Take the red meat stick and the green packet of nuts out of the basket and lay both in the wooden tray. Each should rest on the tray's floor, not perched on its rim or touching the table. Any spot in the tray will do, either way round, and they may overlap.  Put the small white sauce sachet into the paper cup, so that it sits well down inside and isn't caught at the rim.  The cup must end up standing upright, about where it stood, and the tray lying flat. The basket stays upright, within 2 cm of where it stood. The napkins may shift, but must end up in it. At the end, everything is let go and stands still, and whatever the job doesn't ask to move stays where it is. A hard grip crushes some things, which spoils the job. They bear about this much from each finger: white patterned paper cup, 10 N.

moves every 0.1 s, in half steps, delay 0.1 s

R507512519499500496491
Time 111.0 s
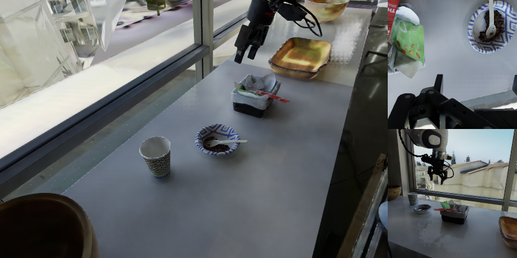C541 R533576413473596492440477423086e623483329

R513524538496500493491
R520536559495500489484
R526544576494500485491
R526546584494498483483
R524544587494496483490
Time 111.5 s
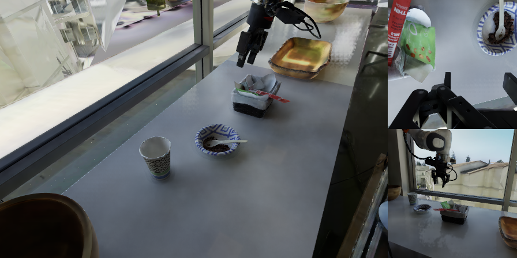C541 R537583421479597489438478425062e619485335

R522542585494496483483
R522542585494496483491
R524540585494496483483
R524540583494496483491
R517526564495496487492
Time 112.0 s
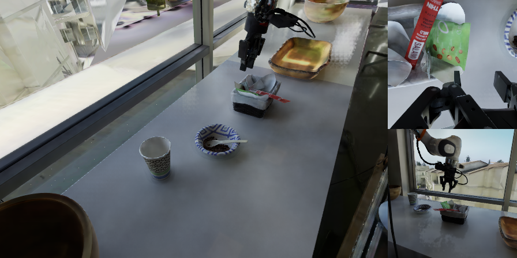C541 R541591433486598486436480426039e613489345

R514524558495496487490
R515518554495496489490
R514516552497498488493
R515512546498498490500
R513510540498498490492
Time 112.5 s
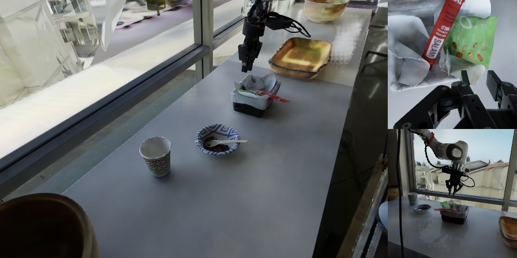C541 R543596441491598483435482426029e608494353

R512508534498496490492
R512506532498496492494
R511504530498496492500
R513504530498496492500
R513504528498496492500
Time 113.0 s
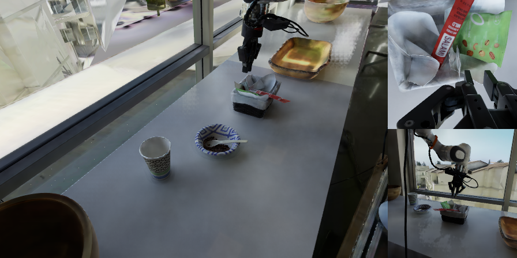C541 R544598445494598482435482426021e605497357

R512504526499498494500
R509500522499498494500
R508498517
R507494513
R507494511
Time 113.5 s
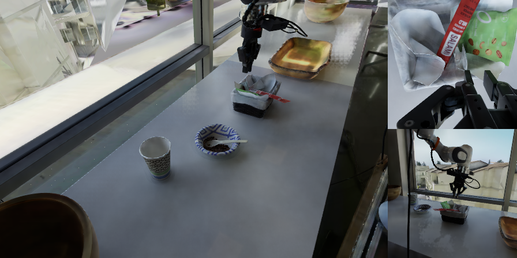C541 R544599447495598481434483427021e604499359

R509494510
R509494510
R506494509
R504498507
R503500503
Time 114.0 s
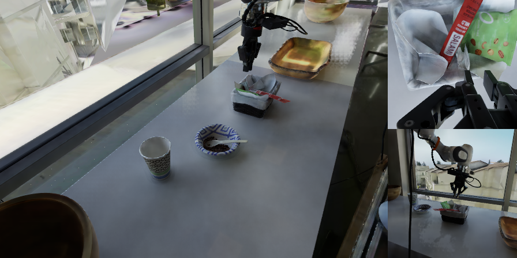C541 R545598448497598481435484426021e604499360

hold
hold
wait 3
R499520494
R500544490
R499564486
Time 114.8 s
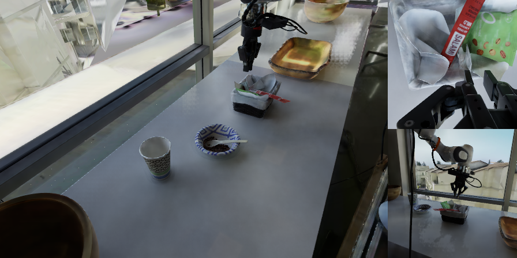C541 R546600448498598480435484426021e603500361

R497576486
R492576485
R490568484
R489552486505500505500
R487538487505502505500
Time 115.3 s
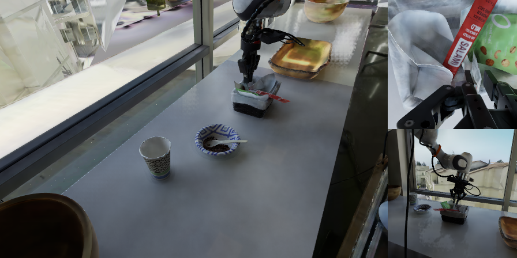C541 R546613446499598480435484426021e602502362

R487520489503502505500
R488510491503502505500
R488504493503502505500
R488504493503502505500
R488504493503502505478
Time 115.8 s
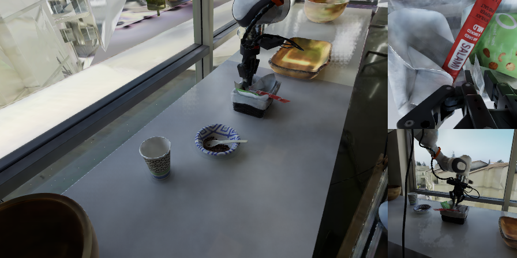C541 R546615446499598480435485425020e601502362

R488504493503502505478
R490504492501502506481
R494500491501502504491
R496498491501502504495
R498498492500502502495
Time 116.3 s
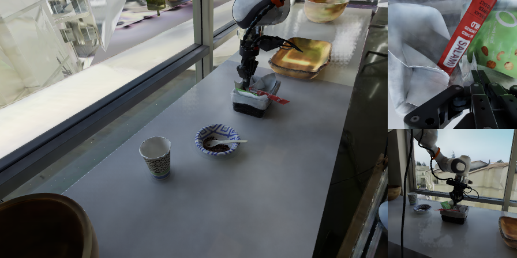C541 R545615446498598482435485425005e602502362

R498498492498502500495
R499500494
hold
hold
hold
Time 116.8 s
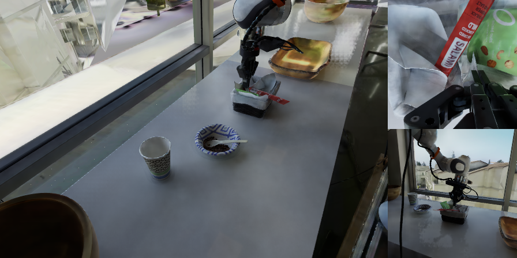C541 R545615445497598482435484426005e602501362

R496482507
R490464517
R485442524
R483426531
R493400522
R503380514
R506378499
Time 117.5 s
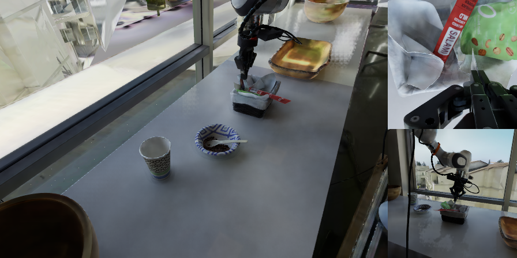C541 R542601447496598481435483426005e603500360

R505382486501500498495
R488416468506500499495
R472448449508500498495
R458480434508500498495
R453498429510500498495
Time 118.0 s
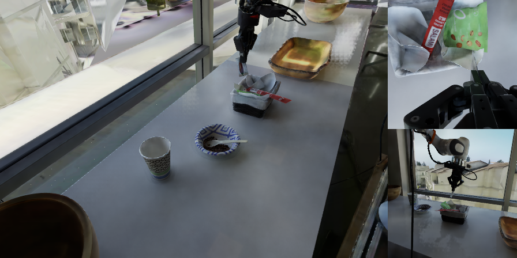C541 R537587440494598482436482425005e605495354

R451504433512500497495
R454504437512500497495
R457502438514500499495
R457500440514500499495
R458498442516500498495
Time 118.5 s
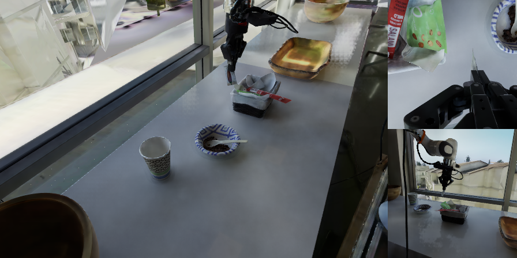C541 R524588425492599485437484424005e606492347

R458498442516500498495
R456498443516500500495
R454498443515500501495
R454498443515500501495
R452498445515500501495
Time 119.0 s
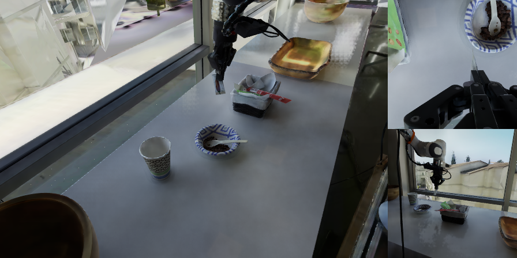C541 R513589410490599490437486423005e606489341

R450500446516500500495
R450500446516500500495
R448500446516500500495
R448498446515500501495
R447498449515500501495
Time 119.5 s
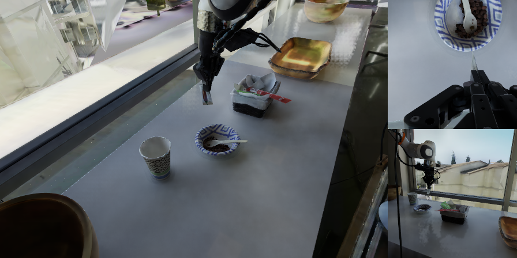C541 R501589396489599495438489422005e605488337

R445498449515500503495
R445498449515500503495
R443498450515500503495
R441500450515500503495
R439500451515500503495
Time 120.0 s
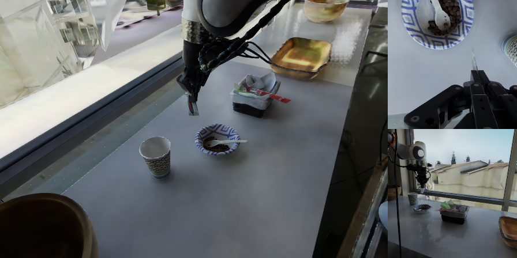C541 R490589382487599500438492422005e603488334

R435504452515500503495
R431506452515500503495
R427508453515500503495
R426506456513500503495
R439504477511500502495
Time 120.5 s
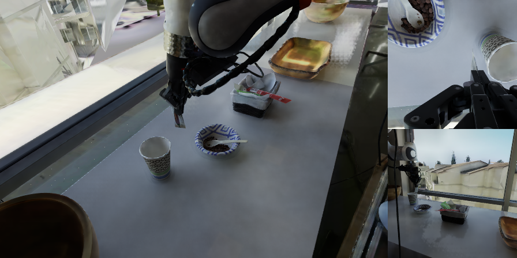C541 R481590367485599506439495421005e600489331

R443502485511500502495
R444502490511500502495
R444502490511500502495
R449502491509500502495
R454502496509500502495
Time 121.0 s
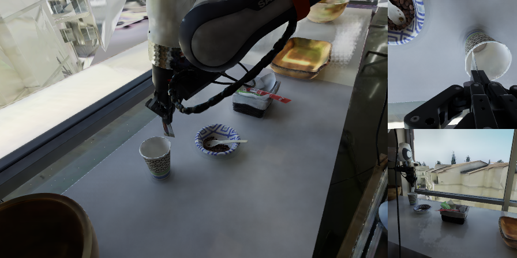C541 R474590360484598509439497421005e597490330

R457502502509500502495
R460500505509500502495
R463500507509500502495
R463500507507500503495
R464502506507500503495
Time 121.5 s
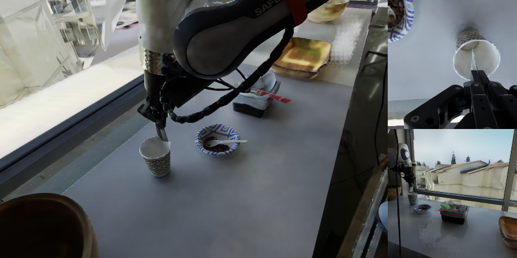C541 R471590357483598510440498420005e595491330

R465502508507500503495
R470502511508500500495
R473502515506500501495
R475500518506500501495
R478500520506500501495
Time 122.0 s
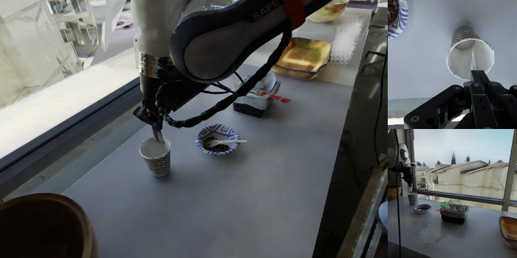C541 R469590355483598510440498420005e594492329

R478500520506500501495
R480500519506500501495
R481502517
R486502511
R494502508
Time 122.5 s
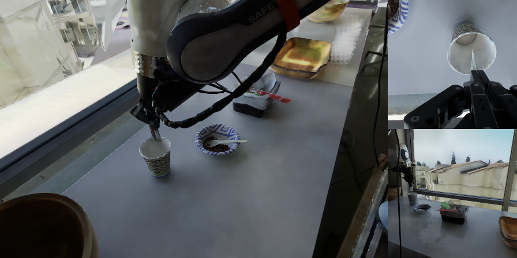C541 R467590357482598513440499420005e592493330

R499500504
R503498503
R506496501
R506498501
R508498500
R508498500
R508498500
R508498500
R506498501
R506498499
R506498499
R504498499
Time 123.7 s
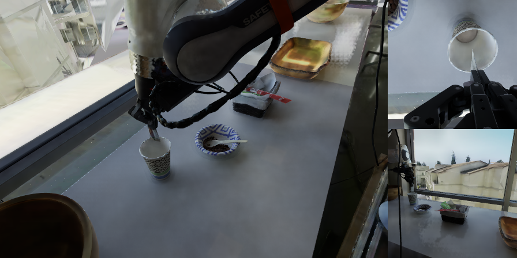C541 R466590358482598513440500420005e591493330

R504498499
hold
hold
hold
hold
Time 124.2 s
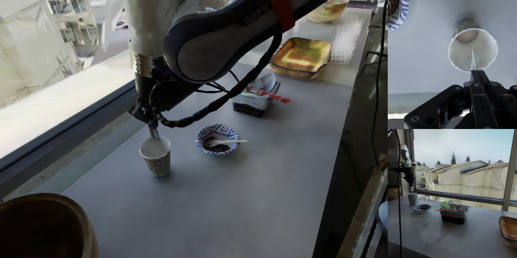C541 R467590358483598513440500420005e592493330

hold
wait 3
R495522497
R493544496
R488564494
R483578496
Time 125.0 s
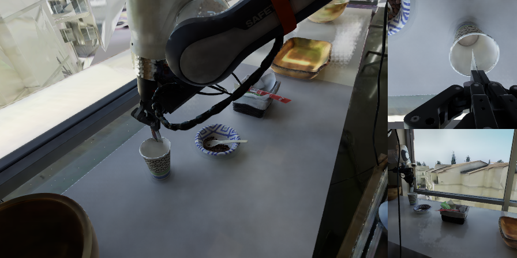C541 R468595357484598513440500420005e590494331

R479584497
R479584499
R480562501
R480554501
R480546501
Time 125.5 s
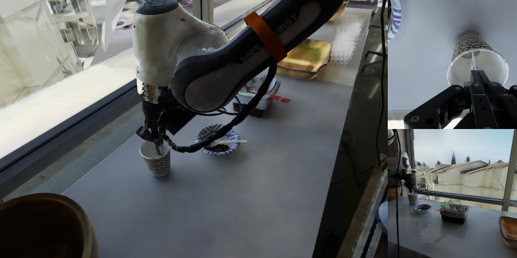C541 R468607357484598512440500420005e587496332

R480542501
R482538500
R482536500
R482532500
R482530500
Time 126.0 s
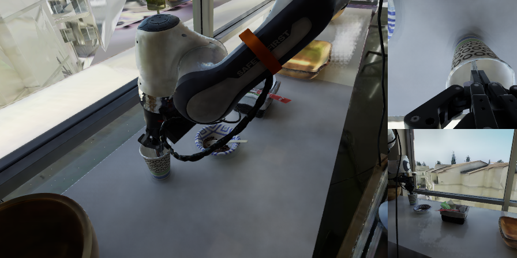C541 R468612357484598512440500420005e585498333

R482530502
R482530502
R482528502
R482522500
R482518500
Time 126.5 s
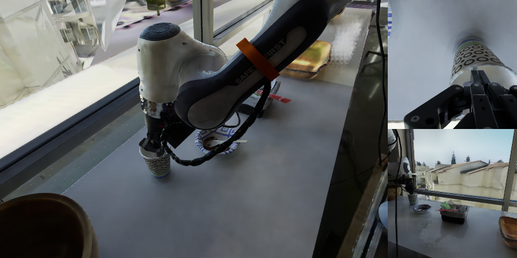C541 R468615357484598512440500420005e584499333

R484514500501502504514
R484512500501502504511
R484510500501502504511
R484510500
R485510499
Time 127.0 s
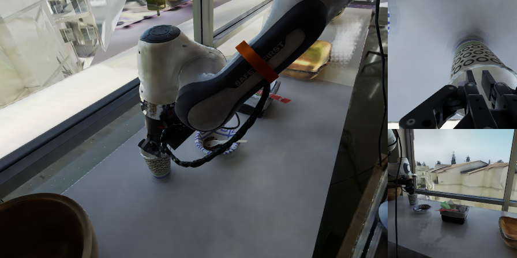C541 R467615357483598512440500420016e583499333

R488508501
R490504502
R493500504
R495496503
R496496501
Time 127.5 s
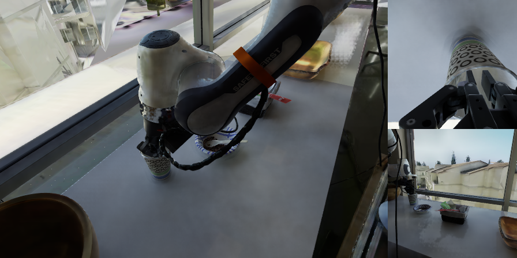C541 R466617357482598513439499421016e582500333

hold
hold
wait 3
R502468500
R502434500
R514406505
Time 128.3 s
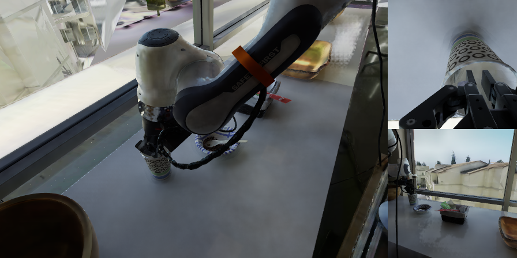C541 R464613358482597513439500421016e584499333

R526388506
R555408514495504495500
R579434522490508494500
R598466532488510493505
R609488536488512491505
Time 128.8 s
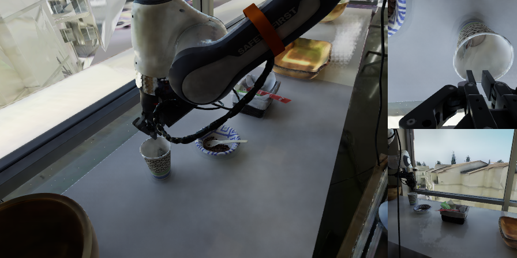C541 R469600363484598514435500424017e590495332

R613496537488512491507
R614496533486512493500
R614494531486510493505
R614492531486510493500
R614490529486510495500
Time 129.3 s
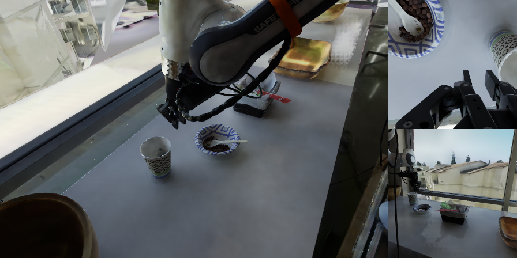C541 R485600373490599511428500431027e598490332

R611490527486512495500
R611490527486512495505
R611490525486512495505
R609490526486510495506
R609492526486510495500
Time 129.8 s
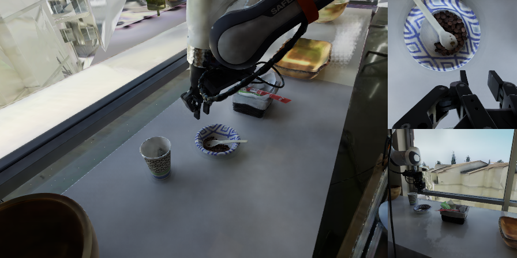C541 R504600383495600507421500439034e606487332

R607492526486510495505
R606492524487512497500
R604492523487512497505
R602492523487512497500
R602492521485512497500
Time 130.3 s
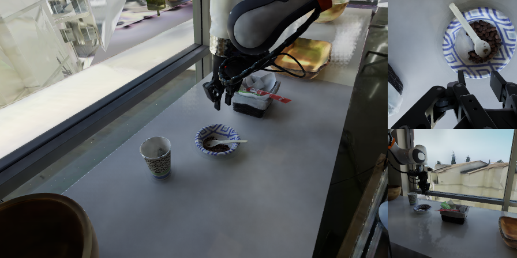C541 R519599392499600503416501446040e612485332

R600492522485512497500
R600492522485512499505
R598492522485510499505
R595494521485510499506
R595494521485512499500
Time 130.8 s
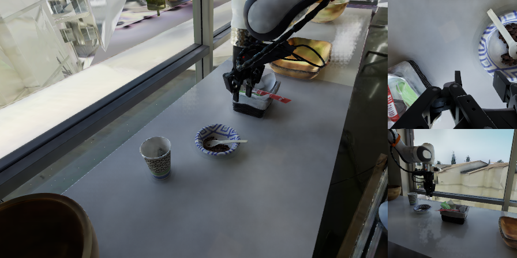C541 R535599401503600498411502454046e617484332

R593496521487510499500
R591496520488508501500
R591498520490504502500
R589498520493500504500
R565498505493498504500
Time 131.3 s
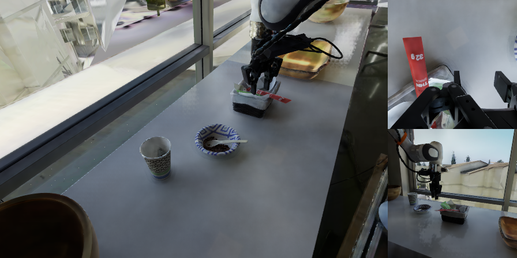C541 R551599410505600494408503460048e620483332

R560498502495498503500
R553498500495496503500
R554498502495496503500
R547498499495496503500
R542496496497496503500
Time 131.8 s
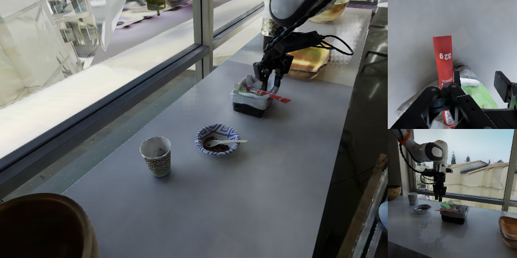C541 R560600415505600493408502461048e623483332

R537496493497496503500
R533496492497496503500
R533496492497496503500
R531496491497496503500
R531498491497496503500
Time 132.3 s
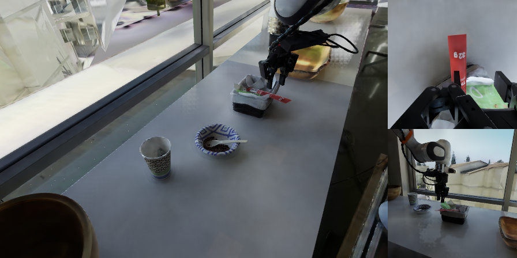C541 R565600417505600493408502461048e624483333

R531498491497496503500
R526496490497494503500
R522496487499494502500
R517496484499496502500
R514496482
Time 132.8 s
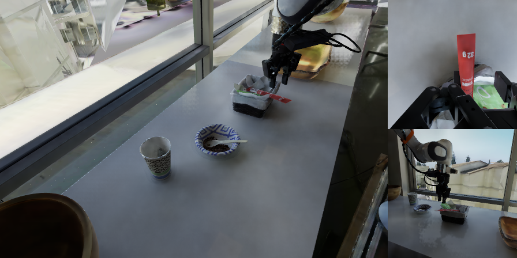C541 R567600418505600493408501461048e624483333

R512496483
R512496483
R511496485
R507496488
R503498493
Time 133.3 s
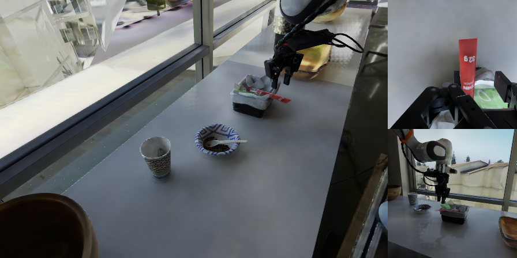C541 R569600417504600492409501460048e625483331

R499500496
R496502499
R496502501
R497502503
R497502503
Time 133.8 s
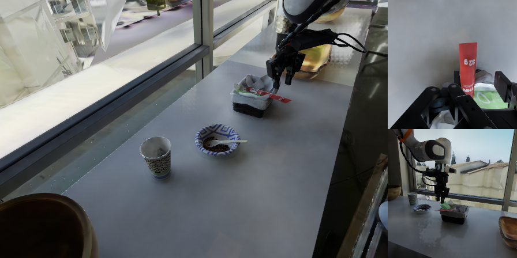C541 R569599416504600492409500459048e626482330

R497502503
R497502503
R497502503
R497502503
R497502503
R497502503
R497502503
R497502503
R497500503
R497500505
R497498503
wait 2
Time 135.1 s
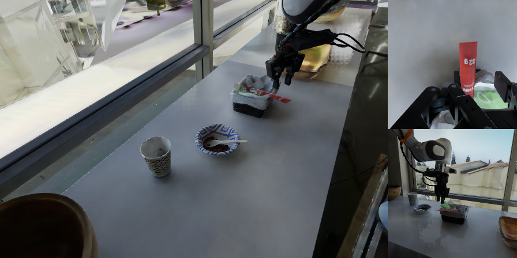C541 R569599416504600492409500459048e625483331

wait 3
R504522499498498500500
R508544500496496499500
R512564499496494499500
R514576497496494499500
R513574495498496500495
R511566493500496500495
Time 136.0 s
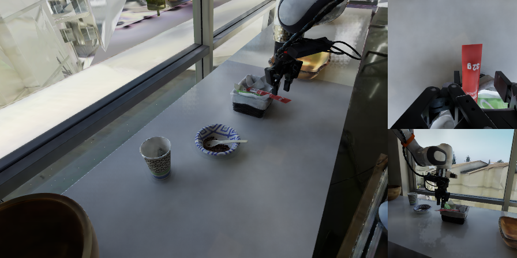C541 R570610416505599489409500458045e622484335

R509550494500496502495
R507534494
R505520495
R505508497
R505504497
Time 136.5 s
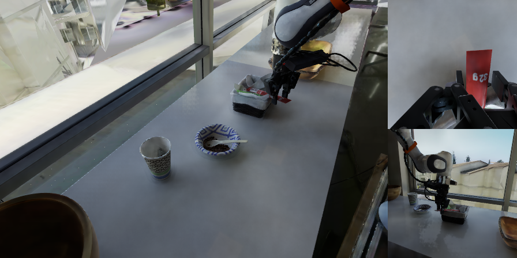C541 R570616416505599489409500458042e619485338

R505502497
R507502494500498502460
R507502494500498502460
R507500494500498502461
R505500497500498502470
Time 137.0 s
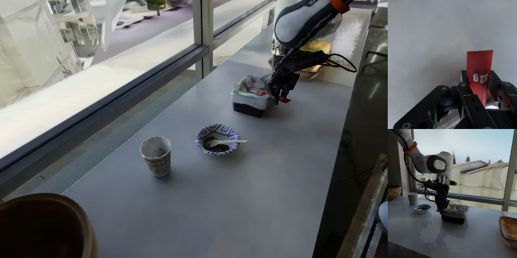C541 R570616416505599489410500457023e619485338

R503498497500498500476
R503498495500500500476
R503498495500500500477
R501498496
R501498496
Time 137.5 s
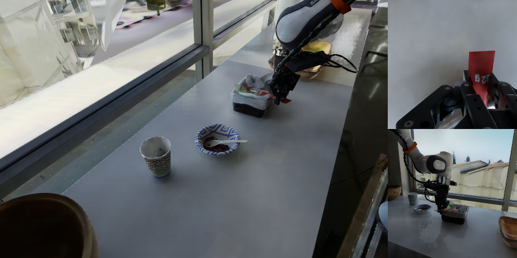C541 R571616416504599489410499457023e620485338

hold
hold
R497480505493500496490
R494460510484500492490
R499442502479500489490
